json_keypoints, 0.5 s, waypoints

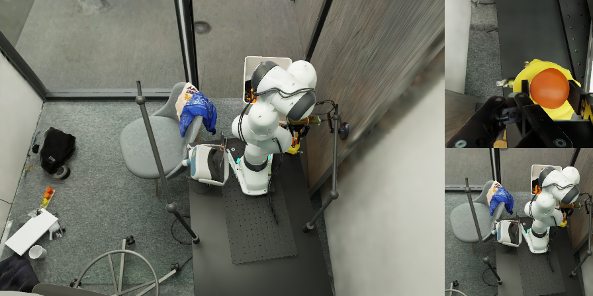R -203 -80 234, 5 53 -85, 100 -10 0, 41. Camera 224 604 1586, -4 -45 -89, -100 10 0
{"arm": {"points": [-209.6, -143.5, 335.5, -233.6, -77.5, 233.5, -172.6, -83.4, 233.8]}}

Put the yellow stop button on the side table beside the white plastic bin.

{"arm": {"points": [-258.6, -296.1, 332.1, -263.1, -247.8, 221.9, -242.5, -250.0, 222.0]}}
